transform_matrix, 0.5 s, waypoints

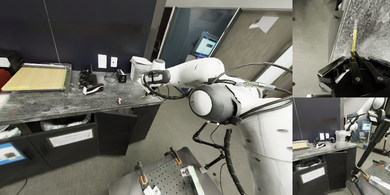R 806 -69 79, 23 -12 -97, 92 36 18, 7. Camera 183 355 565, 68 -47 -57, -39 -88 25
matrix: -0.322 0.918 0.232 0.806 0.927 0.356 -0.123 -0.069 -0.195 0.175 -0.965 0.079; gripper: 0.007

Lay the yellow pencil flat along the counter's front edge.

matrix: -0.113 0.969 0.221 0.810 0.977 0.149 -0.152 -0.121 -0.180 0.199 -0.963 0.057; gripper: 0.000
